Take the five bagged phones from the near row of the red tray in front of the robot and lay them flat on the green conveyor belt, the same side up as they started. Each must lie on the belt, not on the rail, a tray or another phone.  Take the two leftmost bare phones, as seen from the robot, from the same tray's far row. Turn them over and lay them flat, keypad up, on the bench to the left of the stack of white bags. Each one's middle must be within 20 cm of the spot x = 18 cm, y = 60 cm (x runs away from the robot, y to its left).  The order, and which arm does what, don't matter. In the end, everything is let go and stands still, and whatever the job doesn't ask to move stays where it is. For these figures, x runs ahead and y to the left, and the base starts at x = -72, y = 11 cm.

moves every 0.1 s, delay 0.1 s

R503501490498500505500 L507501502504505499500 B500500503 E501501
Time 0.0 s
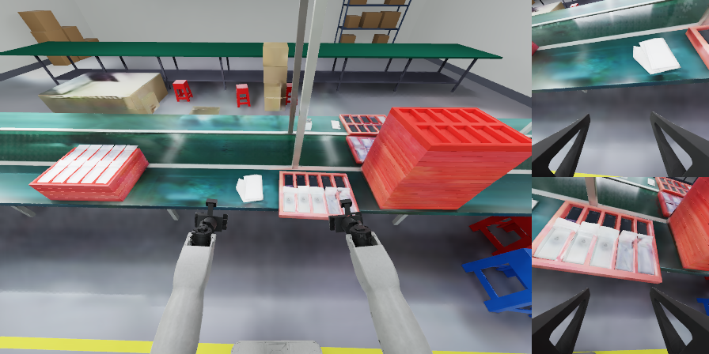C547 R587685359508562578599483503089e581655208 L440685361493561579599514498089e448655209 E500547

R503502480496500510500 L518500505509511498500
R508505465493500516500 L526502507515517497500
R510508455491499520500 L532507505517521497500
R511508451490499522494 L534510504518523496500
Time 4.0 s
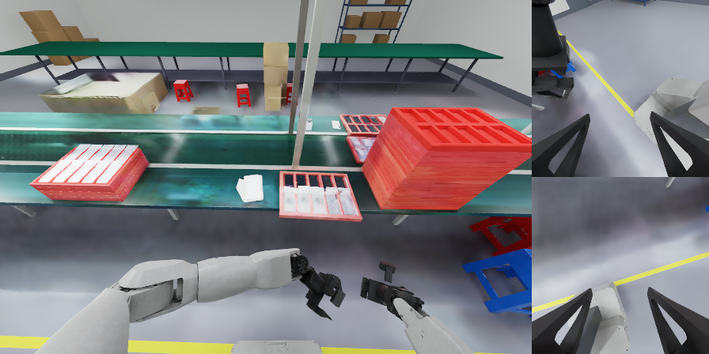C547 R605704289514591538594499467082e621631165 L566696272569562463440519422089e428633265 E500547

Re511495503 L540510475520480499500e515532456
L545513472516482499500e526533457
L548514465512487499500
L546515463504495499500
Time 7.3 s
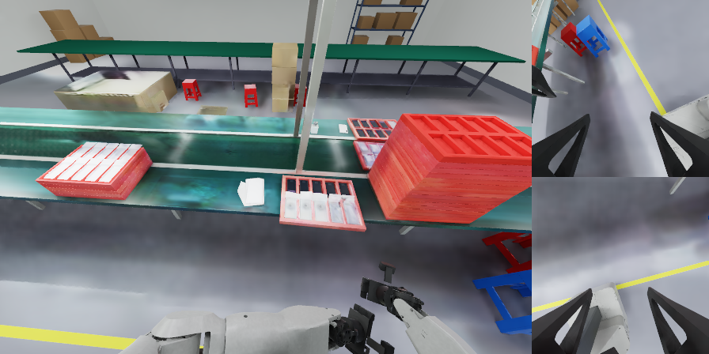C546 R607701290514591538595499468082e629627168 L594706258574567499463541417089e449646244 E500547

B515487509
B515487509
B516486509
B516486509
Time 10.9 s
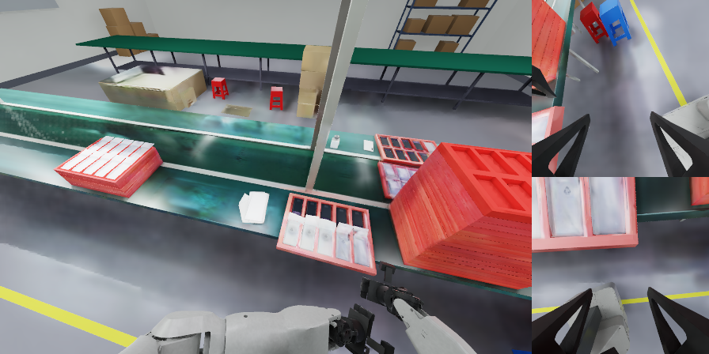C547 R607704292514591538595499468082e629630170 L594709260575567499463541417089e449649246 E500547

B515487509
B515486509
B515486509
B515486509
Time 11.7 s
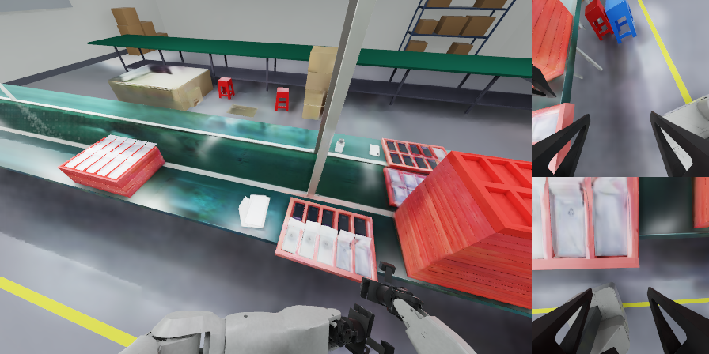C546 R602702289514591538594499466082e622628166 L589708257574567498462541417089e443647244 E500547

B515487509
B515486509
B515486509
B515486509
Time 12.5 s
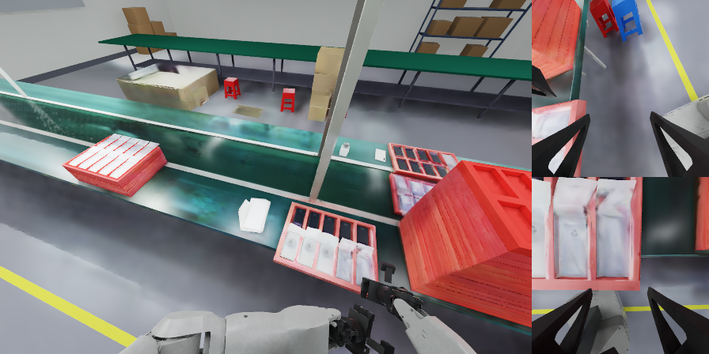C546 R606700294514591538595499468082e627626172 L593706262575567500463541416089e447645247 E500547

B515486509
B515486509
B515486509
B515486509
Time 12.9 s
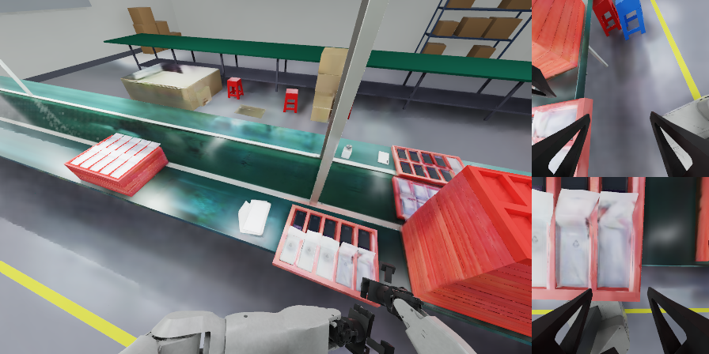C546 R607703292514591538595499468082e629628170 L594708260575567499463541417089e449647245 E500547

B515487509
B515487509
B515487509
B515487509
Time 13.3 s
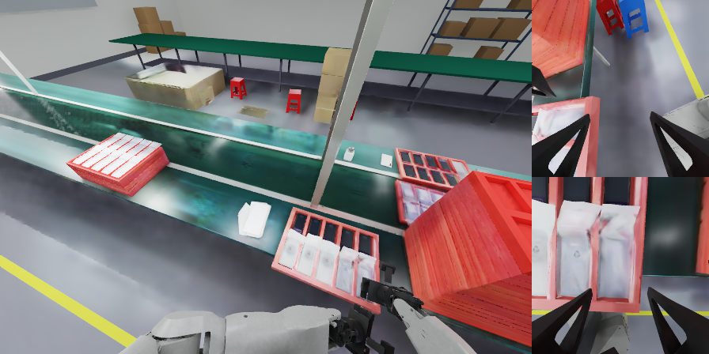C547 R600703292514591538594499467082e621629170 L587709261574567499462541417089e442648247 E500547

B515486509
B515486509
B515486509
B515486509
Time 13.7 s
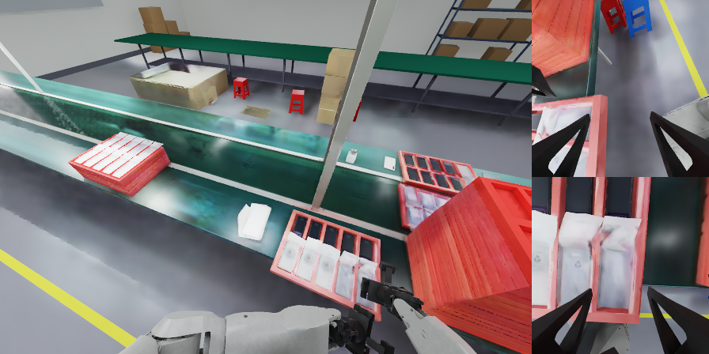C548 R607705292513591538595499469082e630631170 L594710260575567500464541416089e449650244 E500547

B515486509
B515487509
B515487509
B511490506
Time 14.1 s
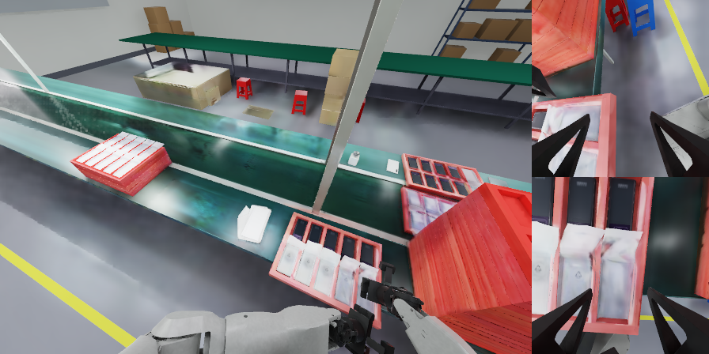C547 R605703293514591538594499467082e626629170 L592708261574567499462541417089e446648247 E500547

B507493503
B503496501
hold
hold
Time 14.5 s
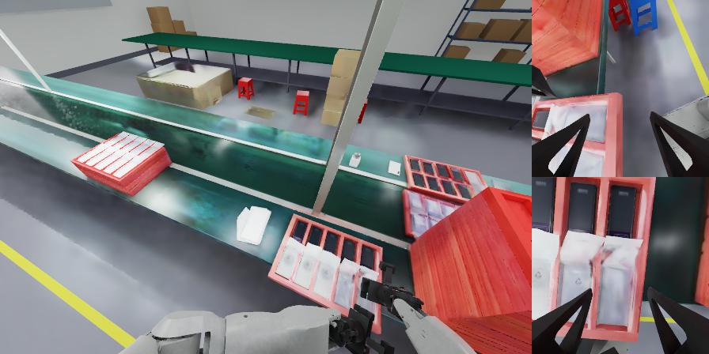C546 R604705295514591538594499467082e625631174 L591711264574567499462541417089e446650250 E500547

hold
R499506504 L502508505
R497511508 L504515509501501500500
R497514508 L500520505
R499514506 L499515497
R500509502 L499507495e501504490
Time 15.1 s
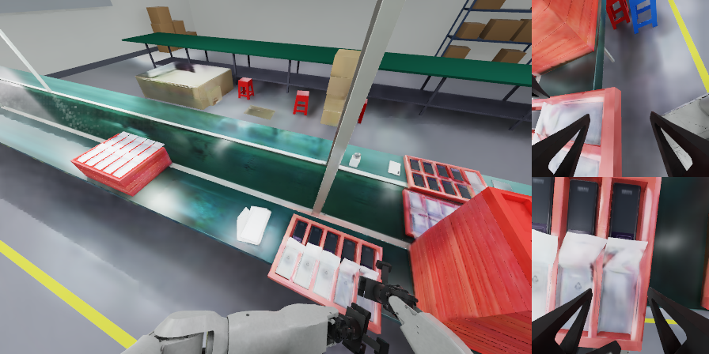C546 R604709298514591538594499467082e624633176 L591717265574567499461541417089e447650250 E500547

R500505500 L500503495e501503491
L500502494
L500501498
L500501498
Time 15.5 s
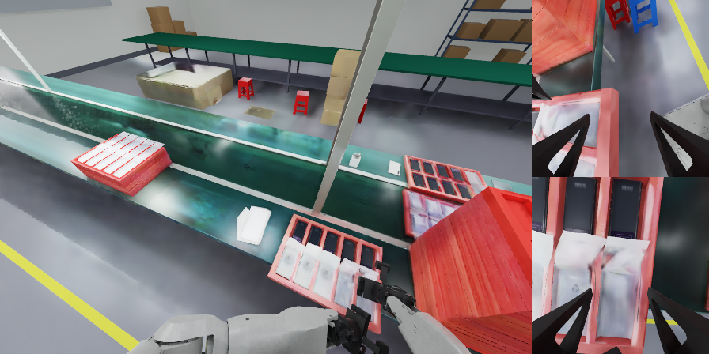C546 R604710298514591538594499467082e624633176 L591717264574567499461542418089e447651248 E500547

L499501498
L499501498
R500506500501499501500 L499506496499500501500
R500512500 L499512493498499501500
R501515498 L497512490
R501513498 L497509488
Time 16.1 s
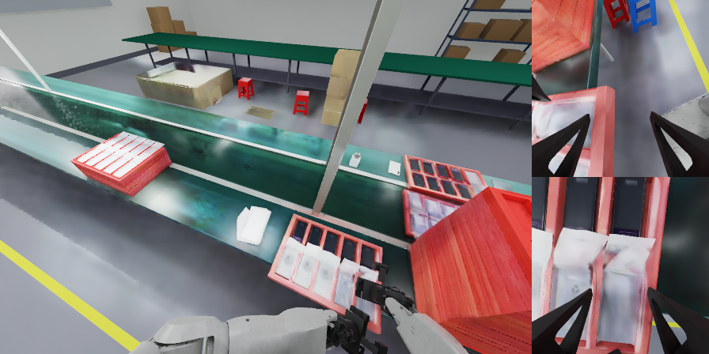C546 R603714297513591539595501468082e624633176 L590721263573568498461540417089e447651247 E500547

R500510497 L498506493
R499510495 L498506495e500503490
R499509495 L501506498e503503491
R500508495 L502508500
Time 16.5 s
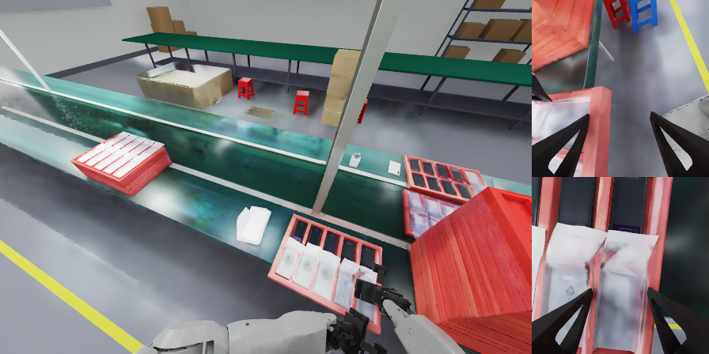C546 R603715298513591540595500468081e624634176 L590721263575566499463541417089e448652245 E500547

R500507495e494503497 L502507505
R500507495e493503497 L503505507
R500508495 L503501510
R500507495 L502499513
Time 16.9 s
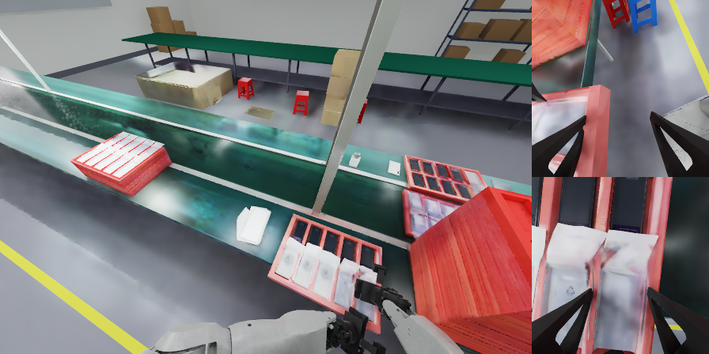C546 R603715298513590541595500468081e623634176 L591723263574567498462540417089e449652244 E500547

R500507495 L501498513502500500500
R501508495 L501498514503500499500
R501507495 L500498513
R500507495 L500498512
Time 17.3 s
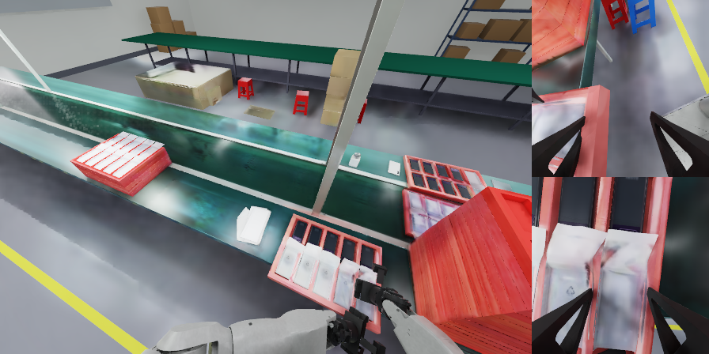C546 R603715298513590541595500468081e623634176 L591724263574567497461539417089e450652244 E500547

R500508495 L500498512
R501507495 L500498512
R501508495 L500498512
R500508494 L500498509
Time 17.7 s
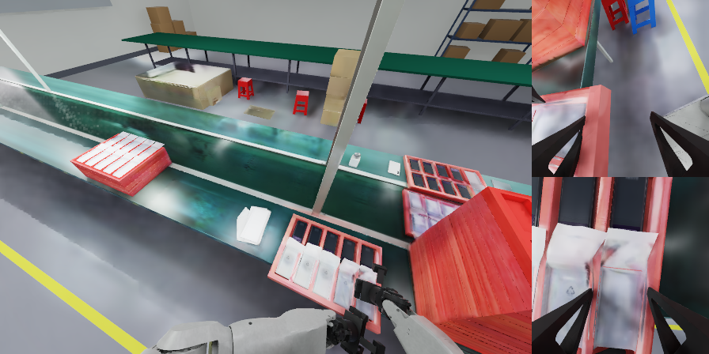C546 R603715298513590541595500468081e623634176 L591724264575567497461540417089e450652244 E500547

R500507495 L501498508
R501507495 L501498507
R501507495 L500495508503499499500
R500508494 L500493510505499498500
R500507495 L500490512506499498500
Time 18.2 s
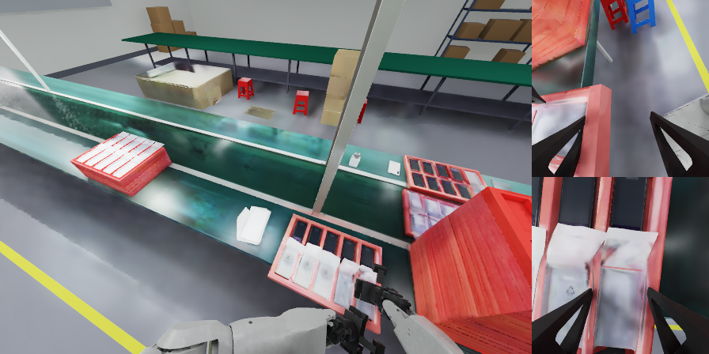C546 R603715298513590541595500468081e623634176 L591724264574567497461541418089e450652245 E500547

R500507495 L503486512507499496500
R500508495 L503484512508499496500
R501508495 L502484512508498496500
R501507495 L502484513507498496500
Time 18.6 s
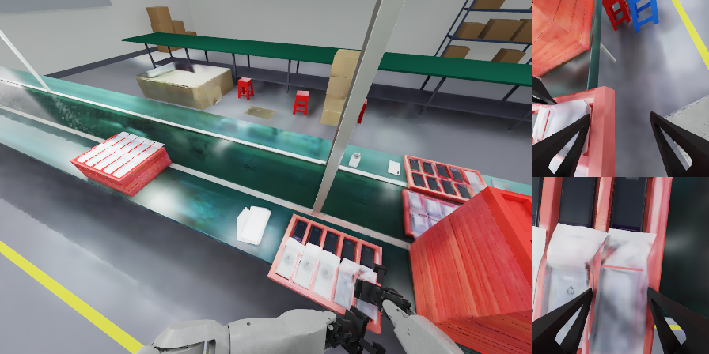C546 R603715298513590541595500468081e623634176 L591721265576565501461548421089e448652245 E500547

R501508495 L502486512506498497500
R500508494 L501488511505498498500
R500508494 L501489511504498498500
R500508495 L501493510502498499500
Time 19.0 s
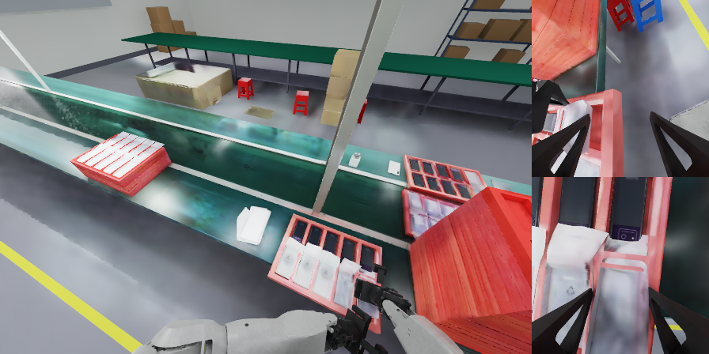C546 R603715298513590541595501468081e623634176 L592716265578562505463553424089e446652246 E500547

R500507495 L500496509
R502506494 L500498509
R502505494 L500498509e500501496
R502503495498500500460 L499498509e500501496
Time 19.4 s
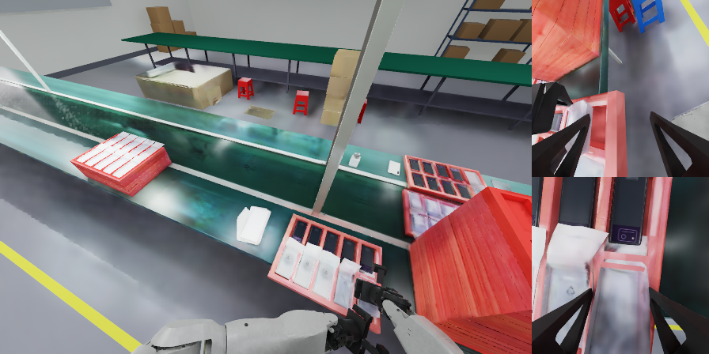C546 R603715298513590541595501468081e623634176 L592715266578562505463553424089e446651246 E500547

R503501495498500500460 L500498508
R504500495498501499460 L499499503501497499500
R502500495498500499460e497500496 L498500499501497499500
R501501494498500499460 L499499500501497499500
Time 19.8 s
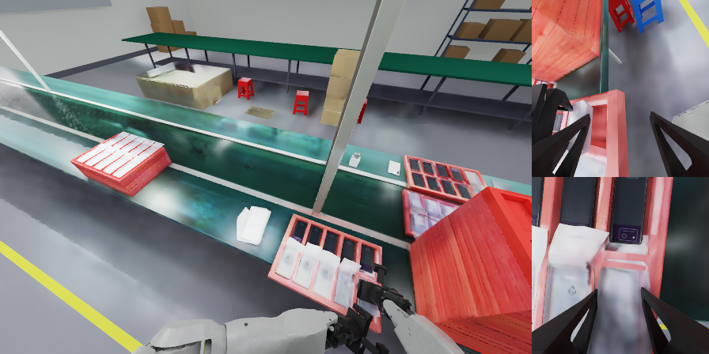C546 R602715298512591541595502468061e622634176 L592715266579562505463554425088e446652246 E500547

R501502494498500499460
R503502494
R502502494
R502501494
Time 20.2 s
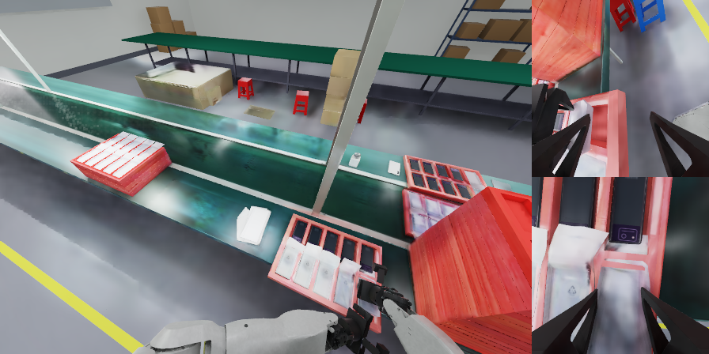C546 R603715298513591540595501467061e622634176 L592715266579561506463554424088e446652245 E500547

R501502495
R500502496
R500502497 L498502500
R499501498 L498502500
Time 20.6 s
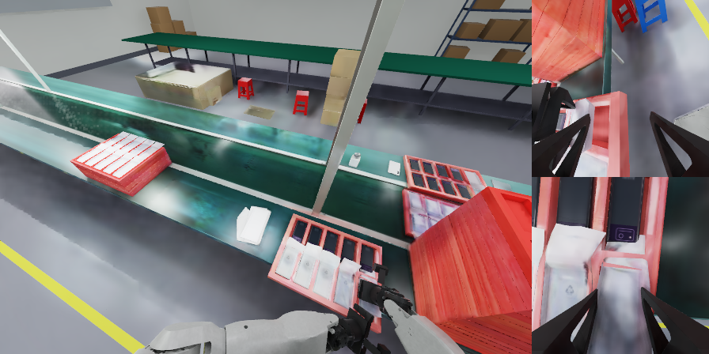C546 R603715297513591540595500467061e622634175 L593714266579561507465555424088e446652244 E500547

R500501498 L498502501
L499502501
hold
R499483499504500499490 L494500495497500502500
R498465499508500497490 L490498488493500504500
R498458514511500496490 L491500490494500504500
R497459533511500497490 L493507496497500503500
R501473564509501498490e481528536 L494508498
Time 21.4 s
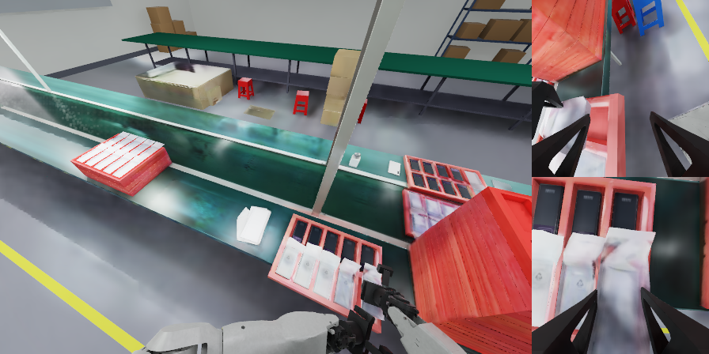C546 R603705298518587547595498467061e621634174 L591712266577563506465551421088e444652244 E500547

R500483587508502499490e474540559 L498504491
R501491602508503500490e471543577 L501493501497508496500
R501493611508503500490e473539590 L502484514495513492500
R502493622508503500490e474534602 L498474542495518489500
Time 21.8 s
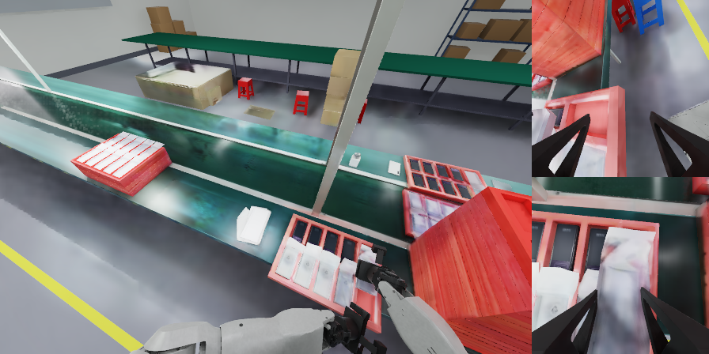C546 R603702316520584550594498466060e617641185 L590712266580561500463549421088e444651246 E500547

R503491633508503499490e473529614 L494468568496520487500
R503490645509503499490e471524625 L495464571496522484500
R501489655509503499490e468516636 L499466561495523483500
R501488633508503499490e473511617 L503479531497516490500
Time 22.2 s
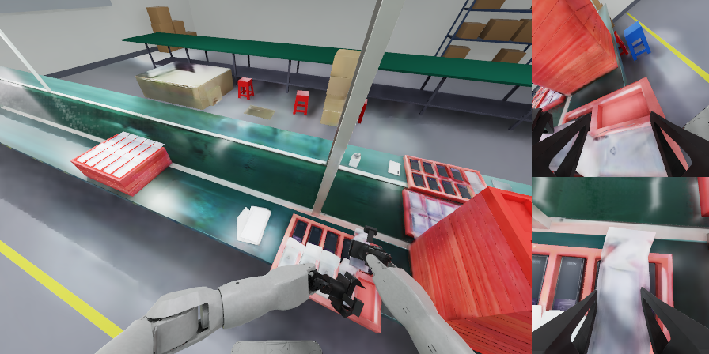C546 R604704340522582553593498464060e612647206 L587699292587539470452552429088e446644263 E500547

R501486644508503499490e471503628 L513481512496512497500
R501485655509503499490e467494639 L519478502493513500500e531493517
R503487661509503499490e465485646 L530482482490508511500e533496511
R505488668510504499490e461474654 L540484466490501521500
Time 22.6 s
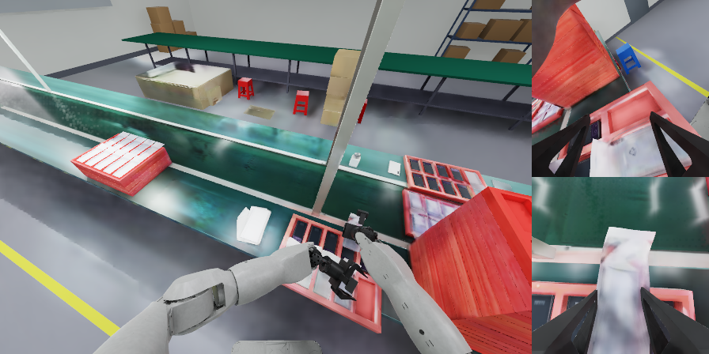C546 R605706359523581554593498463060e607649223 L590696294582538457443545431088e453641270 E500547

R508492662509503499490e461466652 L538490447489500525500
R510496656508503499490e460458650 L533498439488501525500
R508502648507502499490e457452647 L522503451501492513500
R500500500500500500490 L500500500500500500500 B500500500
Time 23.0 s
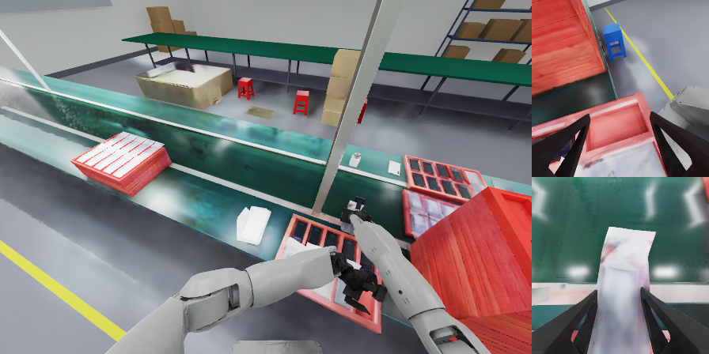C546 R612707377527579555592496460060e604647240 L599698286570560462441519422088e462641270 E500547

R500500500 L500500500500500500500
R495491506 L504499508
R501492509 L504497502503499501500
R500489510503501500490 L502494492499503499500
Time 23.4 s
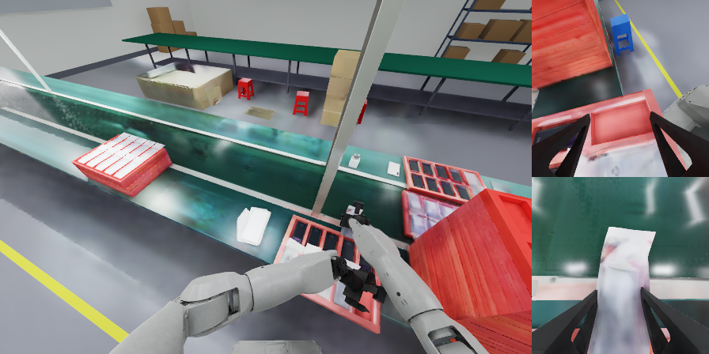C546 R609709370527581552592494461060e602643236 L597697282570561464442519421088e460637265 E500547

R500489510503501500490e500506504 L502494493e499505503
R500489510503500500490e501506503 L502494494e499505503
R498491511503500501490 L503496494
R499496506 L503497498
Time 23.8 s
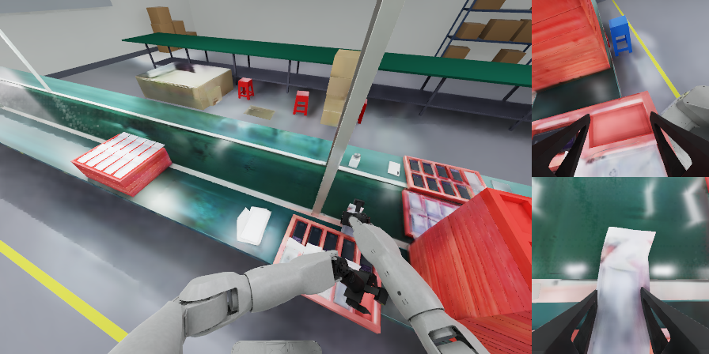C546 R609706371528580553592494461060e602643236 L597696281570561462441519421088e459637265 E500547

R500496504 L502497499
R500497502 L502497499
L502498499
L502499498
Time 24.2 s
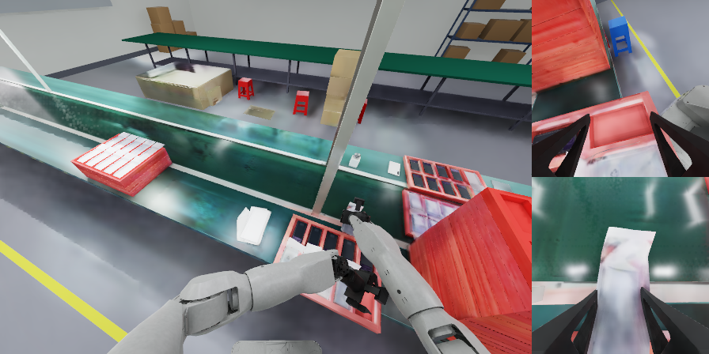C546 R611710376527580554592495461060e604648241 L599700285570561462441519422088e461642269 E500547

hold
hold
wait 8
L497504496501495502500
L495507492503491504500
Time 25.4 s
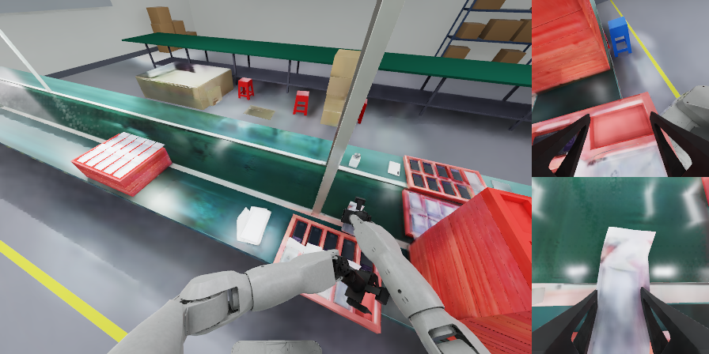C546 R612709377528580554592495460060e604648241 L599700285570562463441519421088e460642268 E500547

R499502500 L492510486505486506500
R498502500 L490514477505483508500
R497496510 L488518468506487505500
R498490519 L485522467508492501500
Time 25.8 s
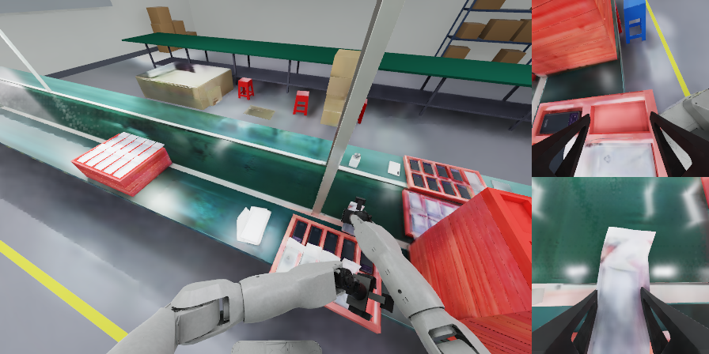C546 R612709377528580554592495460060e604648241 L598700282570567477452521415088e456644265 E500547

R500500500 L500500500500500500500
R500500500500500500490 L500500500500500500500
R502504495 L500506508503498501500
R506509494 L496506512505496501500
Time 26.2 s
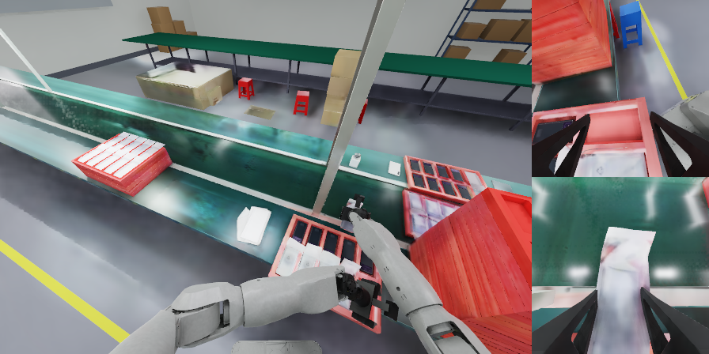C546 R611708378527580554592495461060e603648242 L599700281571568482454526415088e457645264 E500547

R506502499 L494506504
R506500500 L494506505
R505500500 L495506505
R502501500 L494507504
L495508504
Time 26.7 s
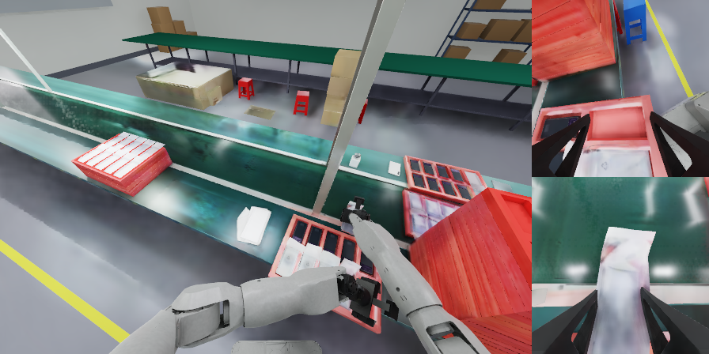C546 R611709378527580553592495460060e603648242 L599700281571567482454525415088e456645264 E500547

L493511502
L492515500
L490519499
L488522498
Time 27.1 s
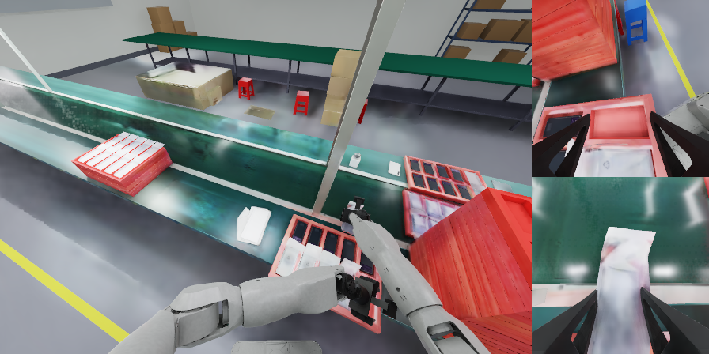C546 R611709378527580553592495460060e603648242 L599700282572567482455527415088e456645264 E500547

L487524496
Re506499500 L487525493
Re506498501 L485522481505497501500
R502500500 L482519471511494500500
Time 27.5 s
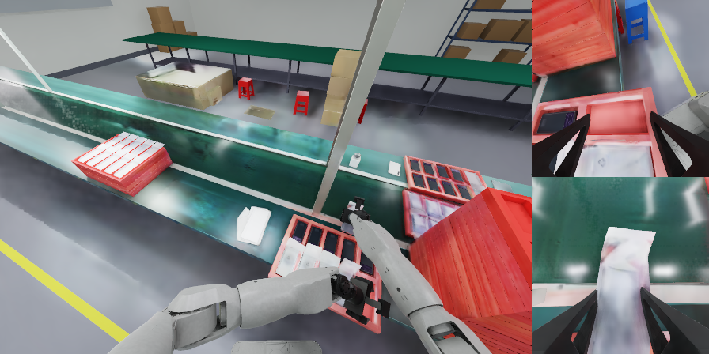C546 R611710377527580553592495461060e604647242 L596705283573567485456529415088e453646262 E500547

R501492512 L481518463510495500500
R499487522 L481521463506496501500
R495483533502500500490 L484521475503497501500
R490482538503500501490 L487520482
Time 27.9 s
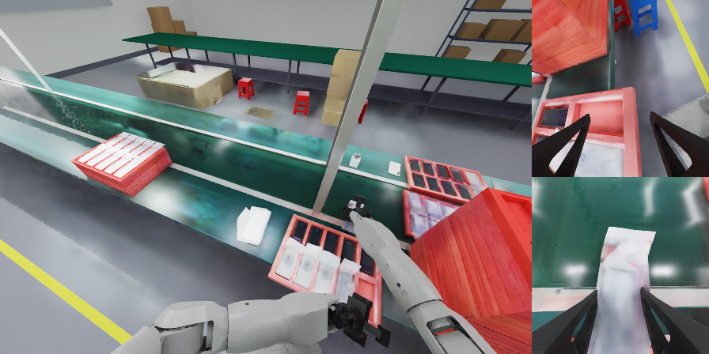C546 R613707382529580553591494460060e603646248 L591710270575566498462541417088e446649254 E500547

R486490546506500502490 L491516489
R482499552507499502490 L494512493
R489508548505500501490 L495509495e499504490
R498510543 L495508496e499505490
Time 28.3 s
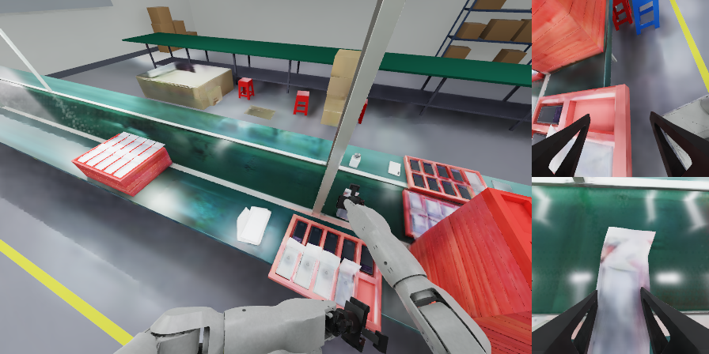C546 R608706400527577559592499460060e598641262 L590711269575566500463542417088e445649251 E500547

R506512537 L495509494
R510514533 L496508495
R509514523 L497505498
R505513514 L499502500
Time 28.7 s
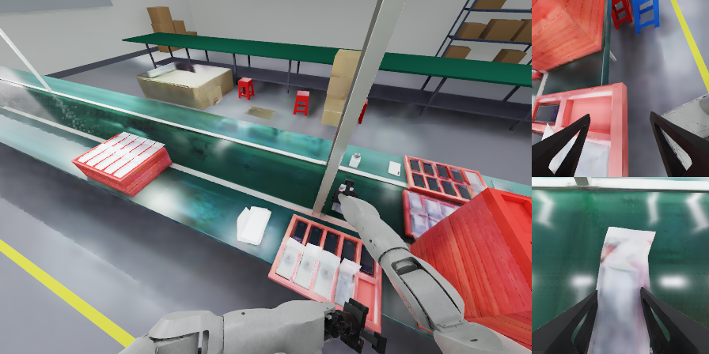C546 R611712411527576559591499459060e592634276 L589713268574567499463541417088e445650250 E500547

R500512508
R498515504
R498515502
R499513501
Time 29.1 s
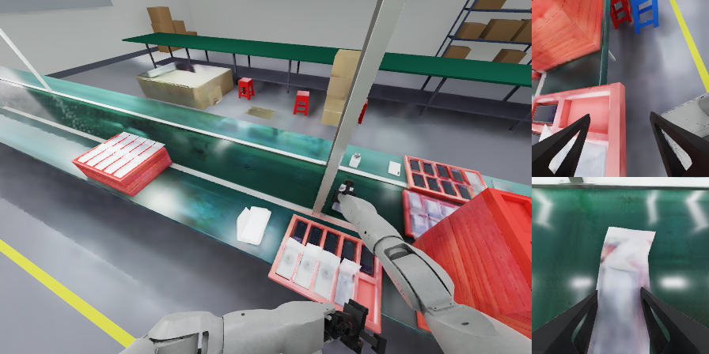C546 R611718413527577559591499459060e588630283 L589713268574567499462540417088e445650249 E500547

R500506504
R500503505
R500502504
R499502503
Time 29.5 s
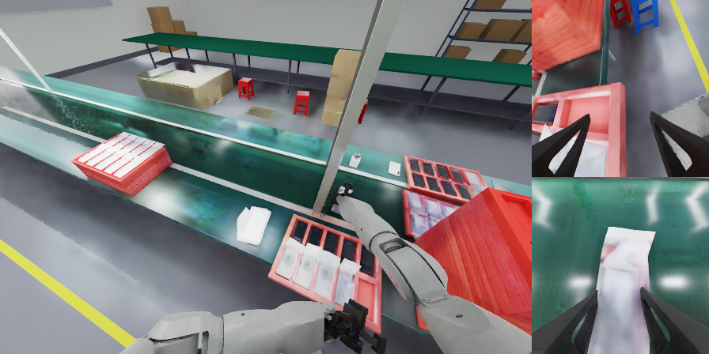C546 R611720413527576559591499459060e586628286 L589713268574567499462540417089e445650249 E500547

R500503501500500500521
R500503501500500500521
R500502501501499500519
hold
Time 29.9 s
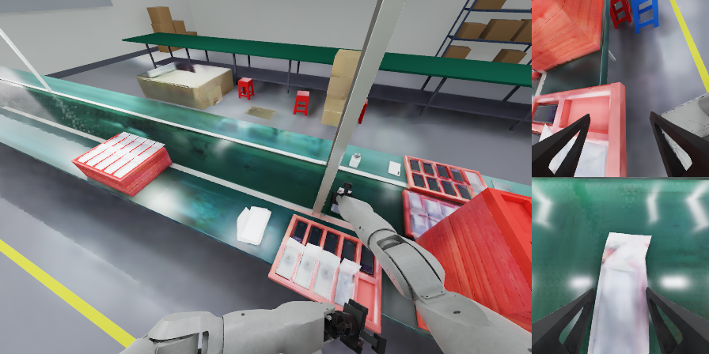C546 R611721414527576559591499460078e585627288 L589713268574567499462540417089e445650249 E500547

hold
hold
hold
hold
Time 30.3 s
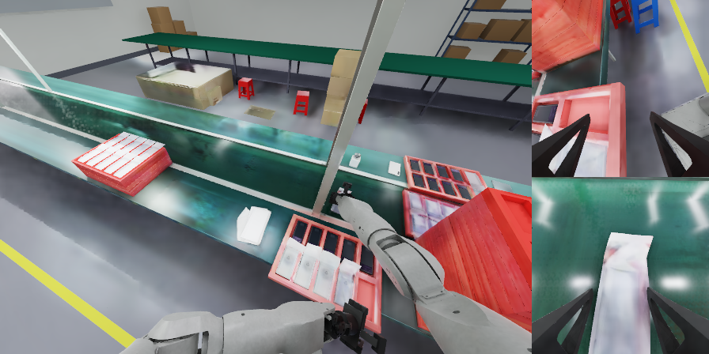C546 R611721414526576559592499460079e585627288 L589713268574567499462540417089e445650249 E500547

hold
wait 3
R499493496501501500500
R498486493502501499500
R497480486502499499500
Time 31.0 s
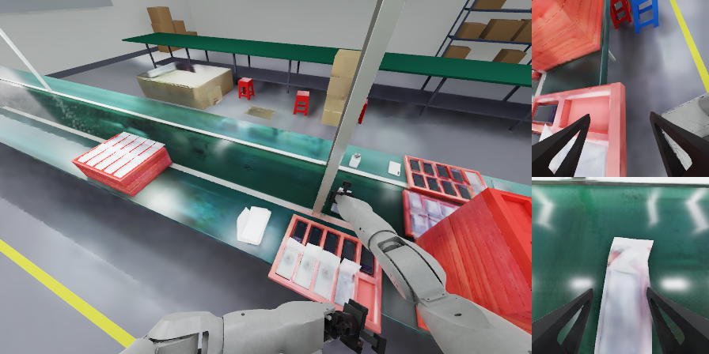C546 R609717415527574561592500460079e586629285 L589713268574567499462540417089e445650249 E500547

R502490484
R503489478501500499500
R502490480
R495479477503499499500
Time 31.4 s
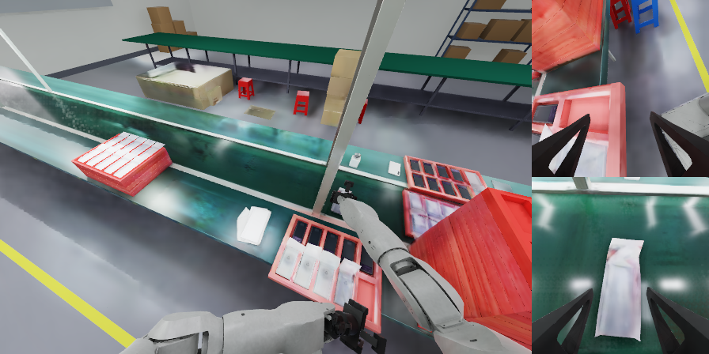C546 R609711409528573563592499460079e593636273 L589713268574567499462540417089e445650249 E500547

R498489478
R499493468499498500500
R502499463496499501500
R502492445496498501500
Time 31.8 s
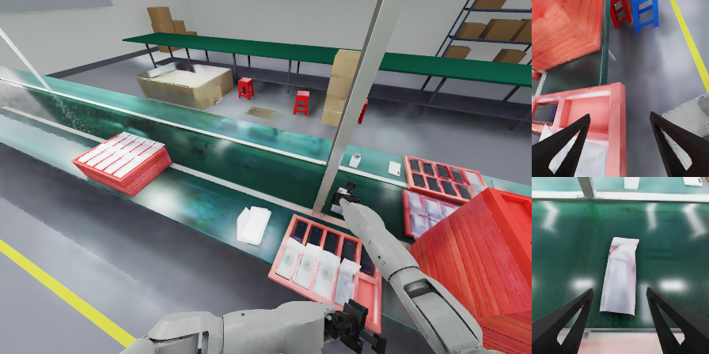C546 R607704401527572564592500461079e599642260 L589713268574567499462540417089e445650249 E500547

R501491428494498501500
R499490412493497502500e521519417
R498490400492497502500e521515408
R498488389492496503500e522510400
